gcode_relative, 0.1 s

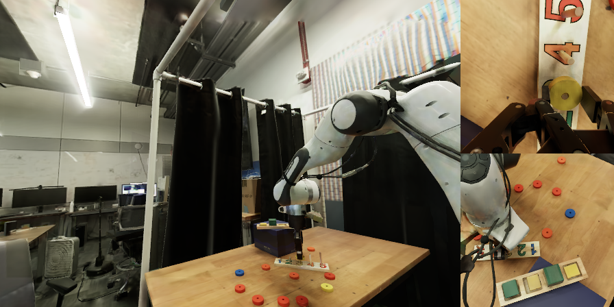R 594 -105 47, -1 1 -100, -69 72 1, 35. Camera -62 505 381, 90 -42 14, -41 -91 -5

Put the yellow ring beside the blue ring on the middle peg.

G91 G1 X-0.1 Y-0.1 Z-2.1 A0.0 B0.0 C0.0 S0.0
